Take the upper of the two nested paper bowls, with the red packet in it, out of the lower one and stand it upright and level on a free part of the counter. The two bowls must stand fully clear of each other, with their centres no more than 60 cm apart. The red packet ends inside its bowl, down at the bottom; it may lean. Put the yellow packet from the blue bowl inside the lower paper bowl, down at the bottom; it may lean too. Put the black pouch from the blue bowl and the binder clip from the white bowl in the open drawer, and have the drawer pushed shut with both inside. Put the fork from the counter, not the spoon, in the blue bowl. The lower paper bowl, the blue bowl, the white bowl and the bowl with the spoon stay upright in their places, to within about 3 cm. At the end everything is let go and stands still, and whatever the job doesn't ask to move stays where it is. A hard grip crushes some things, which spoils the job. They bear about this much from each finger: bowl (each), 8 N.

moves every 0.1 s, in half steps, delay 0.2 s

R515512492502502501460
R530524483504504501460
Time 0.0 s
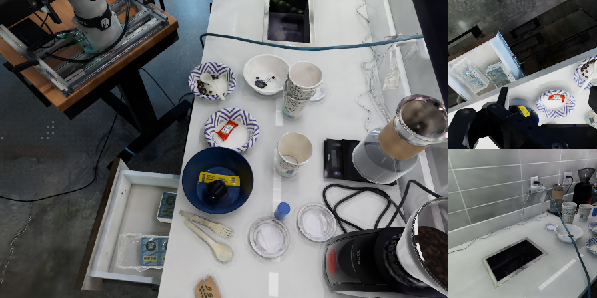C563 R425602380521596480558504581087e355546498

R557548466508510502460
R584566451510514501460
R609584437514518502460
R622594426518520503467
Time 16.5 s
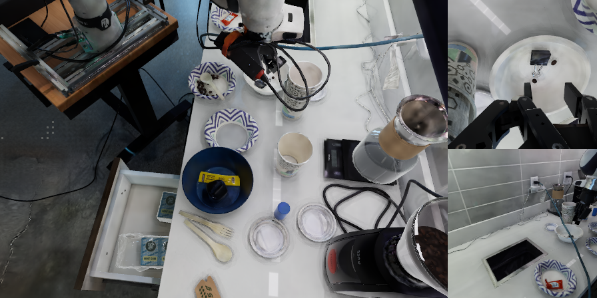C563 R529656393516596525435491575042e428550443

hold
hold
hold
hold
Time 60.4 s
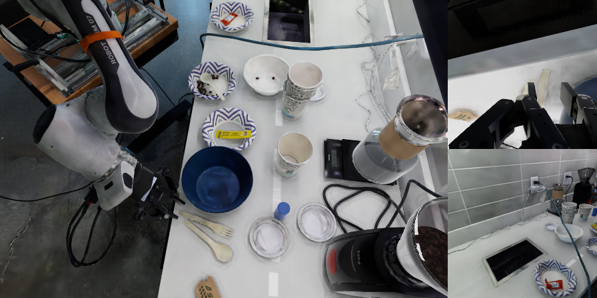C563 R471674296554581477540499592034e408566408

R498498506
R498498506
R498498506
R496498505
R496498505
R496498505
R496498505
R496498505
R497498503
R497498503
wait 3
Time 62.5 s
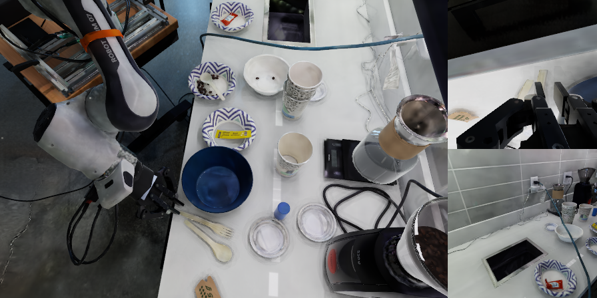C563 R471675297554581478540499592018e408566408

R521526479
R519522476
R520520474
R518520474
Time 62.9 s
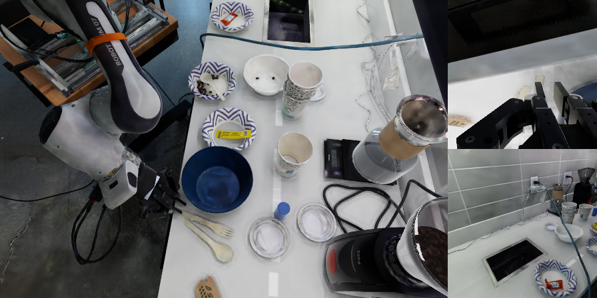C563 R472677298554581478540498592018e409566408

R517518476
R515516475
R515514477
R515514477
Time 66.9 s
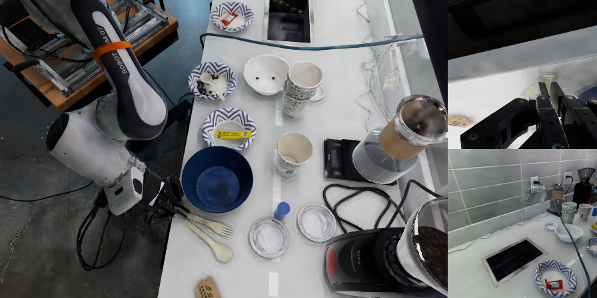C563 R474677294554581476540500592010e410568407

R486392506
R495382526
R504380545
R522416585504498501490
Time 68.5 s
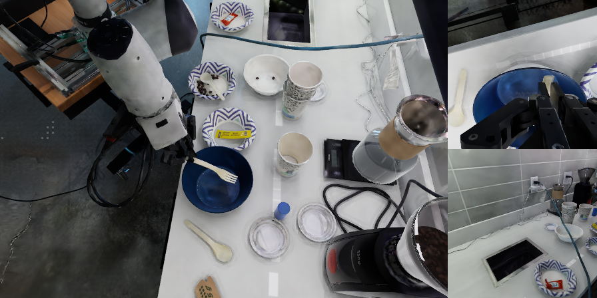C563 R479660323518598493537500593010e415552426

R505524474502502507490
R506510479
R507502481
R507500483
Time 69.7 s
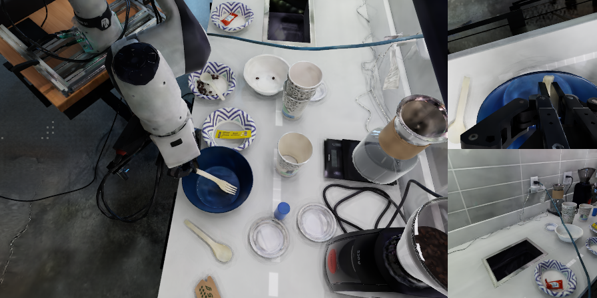C563 R480664319514599494538500592010e420557422

R497498503
R497498503
R497498503
R497498503
R499498504
R499498504
R497498503
R499498504
R499498504
R499498504
R499498504
R497498503
R499498504501500498520
R499498504501500498519
R499498504501500498519
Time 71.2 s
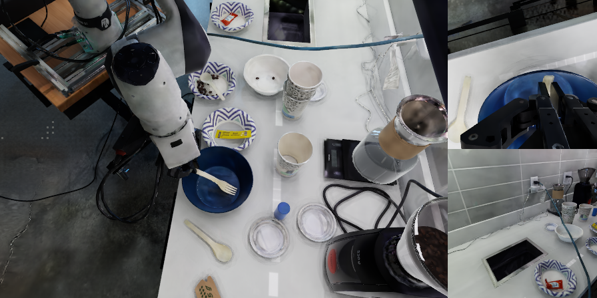C563 R480664319514599494538500592015e420557422

R499498502500500500510
R498482501
R496466501
R482440503
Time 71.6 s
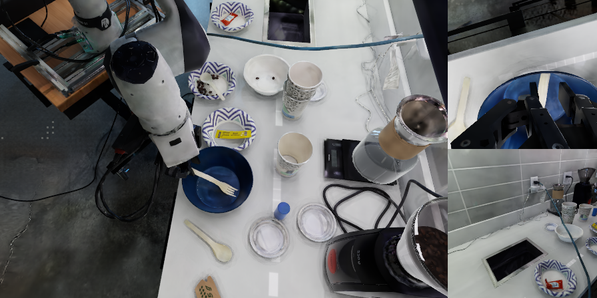C563 R480664319514599494538500592030e419556423

R469418506
R448404506
R434400506
R429412509
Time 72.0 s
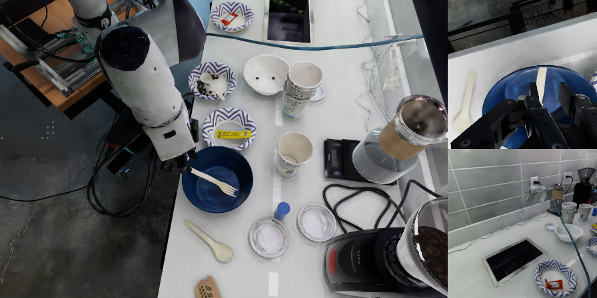C563 R477654320515599494539499592030e416553425

R433424510
R454456508
R476480506
R491500504
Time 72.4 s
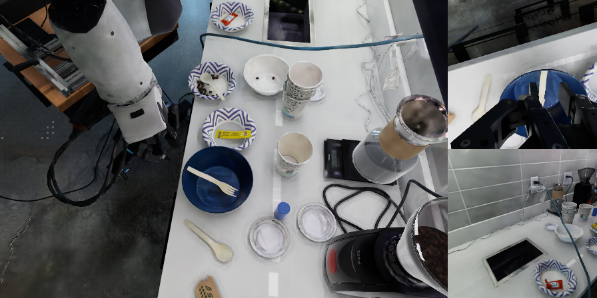C563 R467640321515599494540499592030e411548430

R498508499
R499508498
R502504494
R504502493
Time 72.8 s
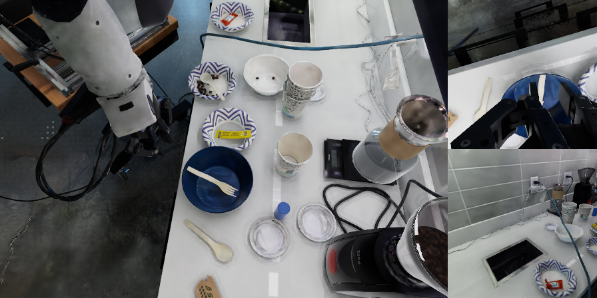C563 R466640322515599495539499592030e409546431

R504502493
R504502493
R504502493
R504502493
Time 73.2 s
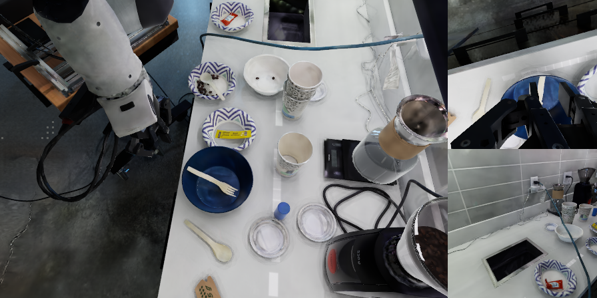C563 R466640322514599495538499593030e409547431

R502502492
R502500492
R502500492
R502498494
R501500496
hold
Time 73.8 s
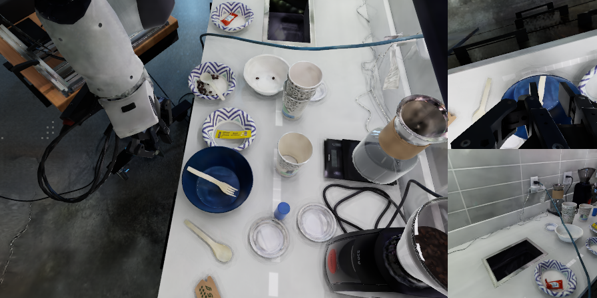C563 R466640321514599495538500592030e410547431

hold
hold
hold
hold
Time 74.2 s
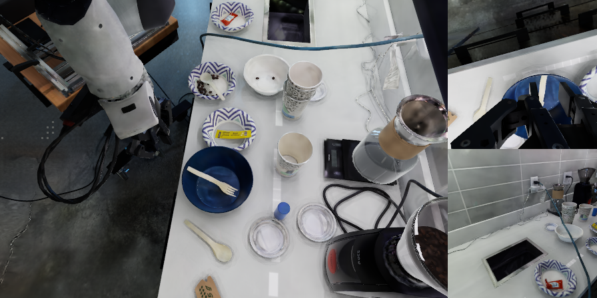C563 R466640321514599494538500592030e410547431

hold
hold
hold
hold
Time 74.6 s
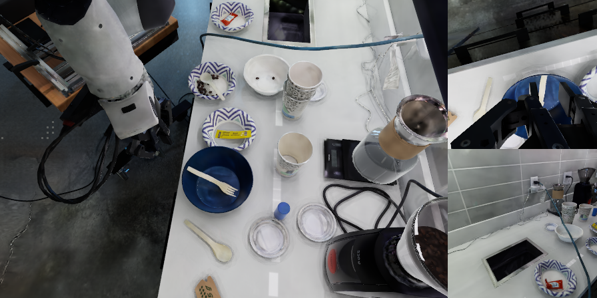C563 R466640321514599494538500592030e410547431

hold
hold
hold
hold
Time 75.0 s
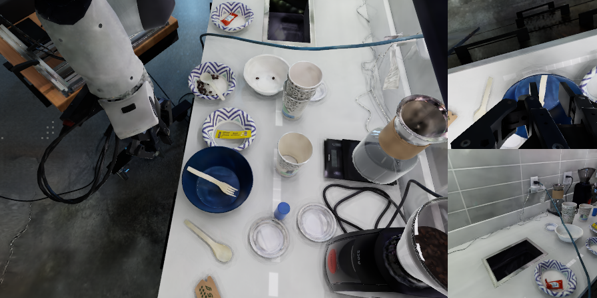C563 R467640321514599494538500592030e410547431

done
